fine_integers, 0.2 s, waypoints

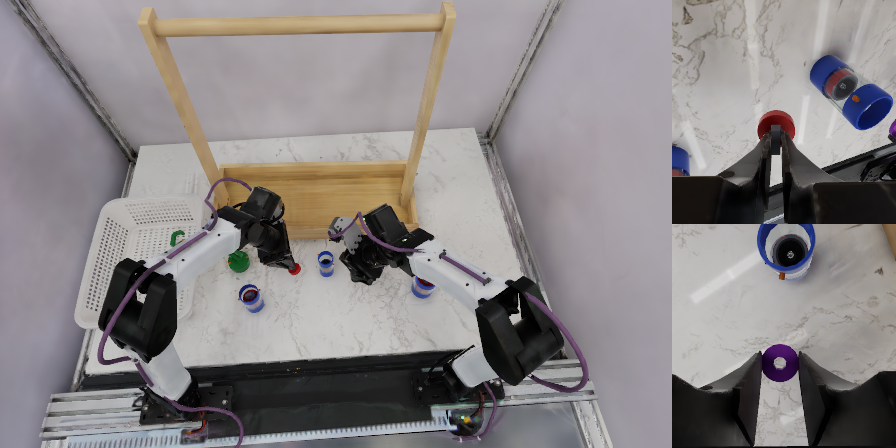R 265 -96 85, 22 57 -79, 87 -48 -11, 30. L 304 67 78, 17 -36 -92, 5 -93 37, 7. Camera -105 -36 965, 50 -2 -87, -6 -100 -1
26512,-9571,8548,-22901,-13014,-6928,2957,30450,6718,7796,27574,1174,2293,702

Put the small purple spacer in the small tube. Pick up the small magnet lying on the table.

29059,-6230,11674,-22233,-13233,-9062,0,30454,6715,7809,27571,1174,2298,0
